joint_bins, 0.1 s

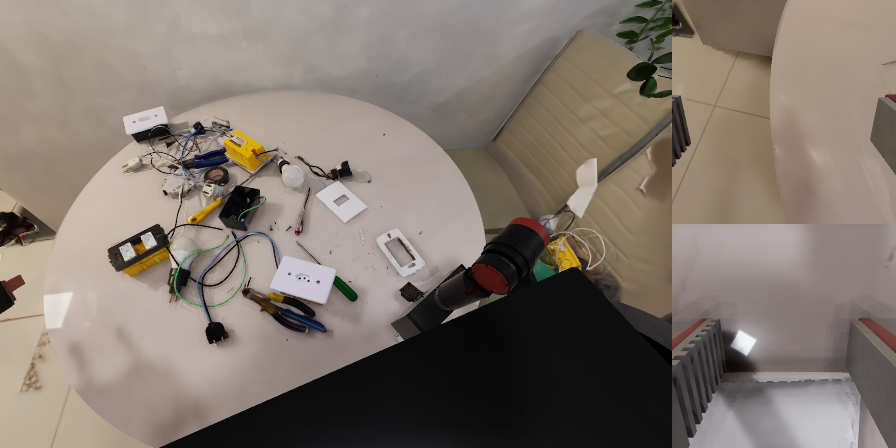R joints 96 -81 -103 -129 13 120 3, 251 -253 14, 20 6 -98, 31 -95 0, 44. L joints -91 -81 96 -132 -3 83 -11, 541 448 131, 76 -1 -65, -1 -100 1, 70. Torso joints 554. Base. Head -22 55. Camera 104 -25 658, 53 -22 -82, -38 -93 0

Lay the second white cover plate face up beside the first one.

127 129 128 127 128 128 128 161 128 128 128 128 128 128 128 255 128 128 128 128 128 128
